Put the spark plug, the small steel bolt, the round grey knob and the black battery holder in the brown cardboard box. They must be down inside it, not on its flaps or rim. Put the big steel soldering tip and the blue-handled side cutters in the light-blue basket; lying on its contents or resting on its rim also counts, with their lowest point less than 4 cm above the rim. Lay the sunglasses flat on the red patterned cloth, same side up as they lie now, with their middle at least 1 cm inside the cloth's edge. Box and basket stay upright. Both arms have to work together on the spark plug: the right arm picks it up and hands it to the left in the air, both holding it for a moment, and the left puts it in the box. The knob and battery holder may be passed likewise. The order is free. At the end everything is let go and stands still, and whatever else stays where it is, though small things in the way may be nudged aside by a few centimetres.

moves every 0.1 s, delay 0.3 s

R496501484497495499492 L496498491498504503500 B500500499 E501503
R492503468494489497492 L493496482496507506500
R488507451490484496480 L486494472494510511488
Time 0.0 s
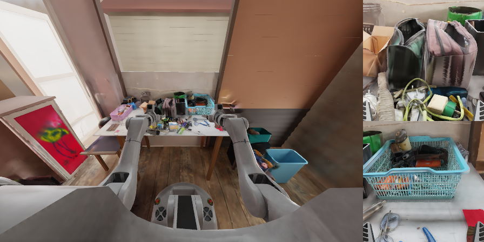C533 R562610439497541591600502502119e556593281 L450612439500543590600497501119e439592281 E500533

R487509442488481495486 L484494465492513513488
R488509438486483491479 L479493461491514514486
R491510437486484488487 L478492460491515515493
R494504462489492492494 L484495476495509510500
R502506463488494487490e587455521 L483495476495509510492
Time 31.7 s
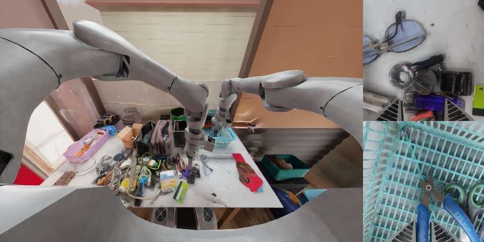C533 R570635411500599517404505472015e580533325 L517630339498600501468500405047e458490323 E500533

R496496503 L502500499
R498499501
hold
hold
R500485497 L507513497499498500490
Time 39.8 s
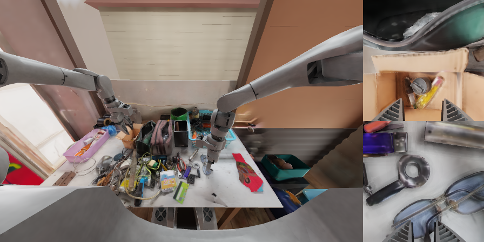C533 R543641340499600500546501589024e602509317 L412611392510599513484514402044e402493303 E500533

R501502502 L499492501
R501501502
R502501503
R501501502
hold
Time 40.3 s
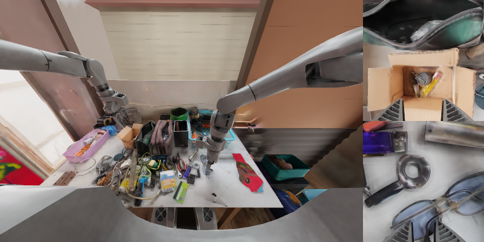C533 R543642340499600500546500589024e602510317 L410598391510599514484516403044e400487297 E500533

hold
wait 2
R500500500500500500476
R500500500500500500476
R500500500500500500492
R500500500500500500493
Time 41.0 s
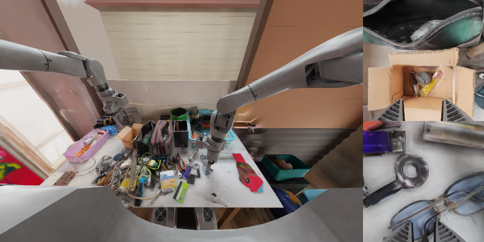C533 R543642340500600500546500589024e602510317 L410598391510599514484516403044e400487297 E500533

R500500500500500500493
R500500500500500500493
R504484500500494500493 L518500490499500501500
R507469500500489500493 L535500480499500503500
R515469502500477500493 L553497472501502505509
R521477504501467500493 L561496467502502506509
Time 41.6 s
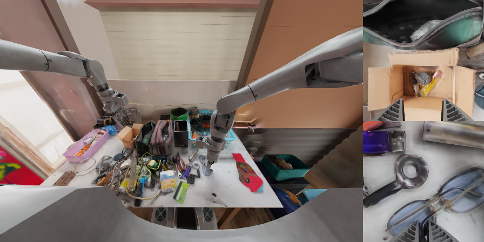C533 R543642340500600500544500590008e603510317 L411598390509599514484515402044e400486297 E500533

R525483500500463499493 L565495465502502506510
R515487498500475500493 L539497478501501504506
R515487500500473501493e516484481 L539498478501502504500
R521487502500466500493e520482475 L553499471501501505505e524481511
R523485501500461501493 L565500462501502506505e533480518
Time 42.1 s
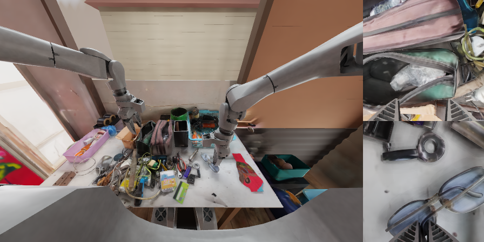C533 R552632341501600500502500600008e609501310 L436598375501599515481514403055e401479293 E500533

R522485501500461501493 L562502461501503507508
R522485502500461501493 L561506458500503507506
R524486504500461501493 L560513458499503508507
R526487504500461501493e521507474 L558519458499502508505
R528489503500461501493e521516476 L556528457499502507506
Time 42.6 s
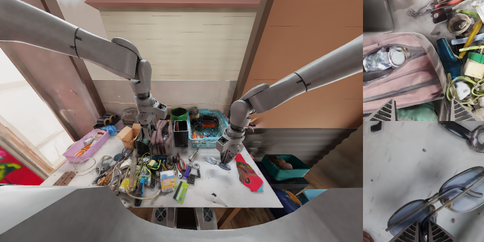C533 R564628340501600500443501582008e618493298 L464596361493598519478517404063e415472300 E500533

R529492500499463501493 L554534457499503507500
R531494499499462500493 L554538461498503507500e591508515
R532494500500461500493e512520488 L557540465498502506500e594513505
R534496499499462500493e513528488 L554547467496502505500
R534500496498463501493 L551551466493501505500
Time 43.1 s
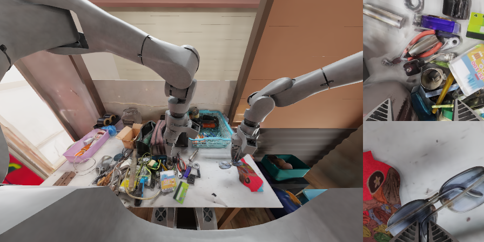C533 R578624342501600500403500525008e626496288 L492606342483597519474514404071e445477315 E500533

R535515494498464501493 L540545468491499505500
R534528494498465500493 L532537473491499504500e554524484
R523538493497477500493 L516521485495500502500e535505482
R513542493498486500493 L512506495
R502531493498496501493e499505504 L504499498
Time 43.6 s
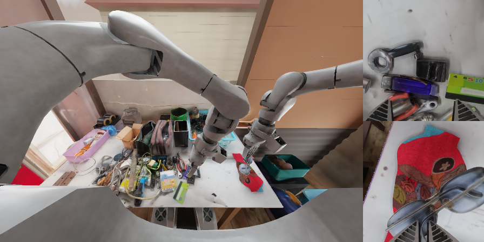C533 R595625343500600502408501460008e630506284 L514627326473596509474502403071e480489314 E500533

R497518497e498499505 L503500497e509493490
R499507503 L503501497e510491488
R498504501 L504499499
R498502500500500500516
R499501501501500500516 L500500498
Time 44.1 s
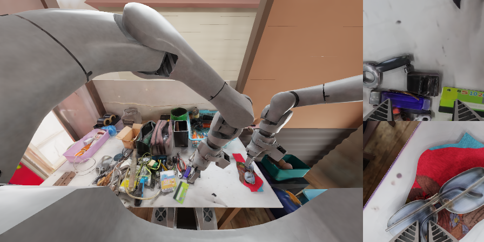C533 R600638341500600500416500446008e630511285 L517631324472596508473500404071e489489309 E500533

R498500501501500500514
Le506497494
R498499501 Le506498495
hold
hold
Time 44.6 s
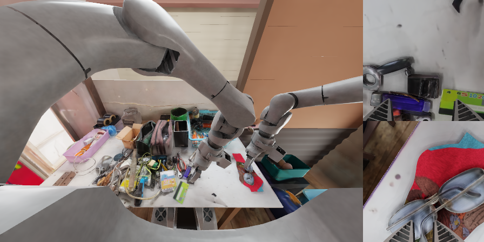C533 R600640341501600500416500446021e630512285 L517631324473596507474500404071e490487308 E500533

hold
hold
hold
hold
R500482500 L502506499497496489494
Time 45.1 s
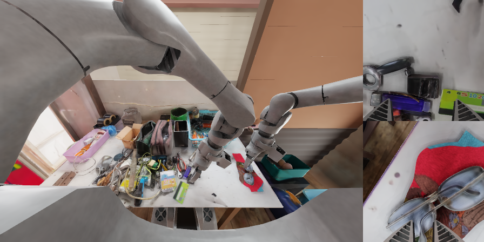C533 R600639341500600500416500446021e630512285 L517630324473596507474500404071e491486307 E500533

R500464500 L503512499494493477494
R501457501 L500524501495493479500
R500460501 L500534500497495486500
R500476501e498483498 L502527498498498494500
R500491501e498487501 L502514497
